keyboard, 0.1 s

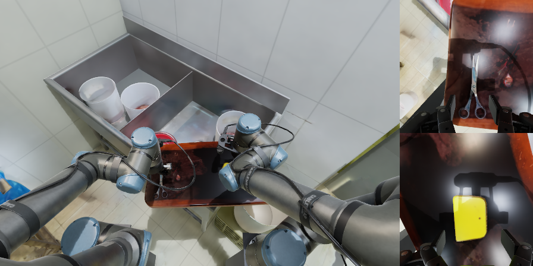R 172 871 422, -1 100 1, 30 -1 96, 87. L -167 869 363, 0 100 2, 99 0 12, 57. Camera 939, 1 83 56, 100 -2 0

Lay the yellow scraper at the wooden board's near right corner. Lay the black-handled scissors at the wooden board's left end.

R> a2 f3 L> d2 f4 s1 x1
